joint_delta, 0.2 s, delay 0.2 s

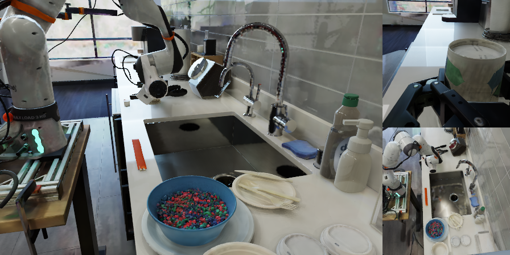R joints 19 33 12 -130 116 112 10, 386 474 99, 0 99 -14, 100 0 0, 70. Camera 277 -892 403, 21 91 -37, 97 -22 0

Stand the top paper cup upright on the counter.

R498515498507499494493499
